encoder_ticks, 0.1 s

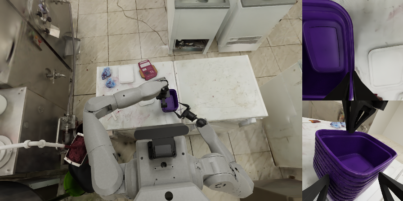R joints 25 -36 8 106 -8 20 25, 430 -187 117, 67 73 -11, 72 -61 34, 73. L joints 68 21 -92 -92 -24 -17 81, 504 -76 151, -1 1 -100, -1 100 1, 5. Camera 62 35 1331, 34 -2 -94, -9 -100 -1
2337,1635,2142,3257,1960,2276,2328,73,2817,2290,1002,1001,1771,1856,2969,5

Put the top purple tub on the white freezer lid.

2335,1636,2144,3256,1963,2275,2327,74,2823,2292,1007,995,1779,1856,2978,0
